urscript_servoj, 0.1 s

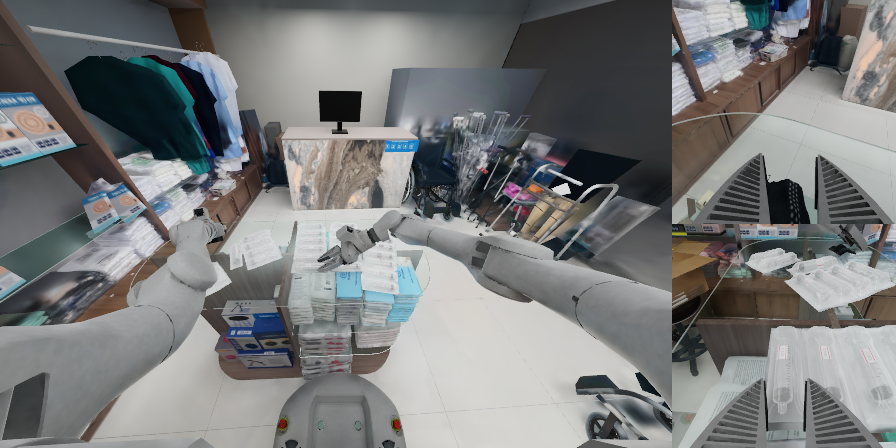R joints 4 -26 -75 -54 31 1 58, 552 83 22, -4 79 -62, 100 5 0, 40. L joints 7 8 -45 -44 32 27 -13, 761 606 29, 74 34 -58, 42 -91 0, 50. Base. Camera 56 24 632, 78 0 -62, 0 -100 1
servoj([0.0734, -0.4472, -1.3141, -0.9347, 0.5367, 0.0244, 1.0104]) # right
rq_move(171) # right
servoj([0.1261, 0.1449, -0.7910, -0.7689, 0.5527, 0.4638, -0.2266]) # left
rq_move(148) # left
set_base([0.000, 0.000, 0.0000])

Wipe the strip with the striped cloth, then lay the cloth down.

rq_move(169) # right
servoj([0.1255, 0.1455, -0.7900, -0.7679, 0.5524, 0.4632, -0.2259]) # left
rq_move(147) # left
set_base([0.000, 0.000, 0.0005])
